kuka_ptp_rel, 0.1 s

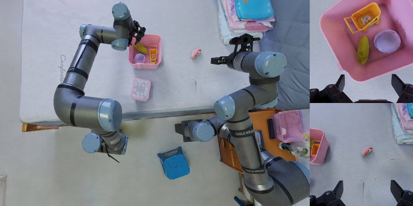R joints -72 -55 -111 -78 81 15, 379 -400 425, 47 -2 -88, 0 -100 2, 88. L joints -102 -113 -83 -62 86 112, 653 47 211, 18 -11 -98, -81 55 -21, 88. Camera 90 -6 1091, 13 -5 -99, -9 -100 4

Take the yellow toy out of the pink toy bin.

L: PTP_REL {A1 -0.01, A2 0.01, A3 -0.01, A4 0.01, A5 0.06, A6 -0.21}
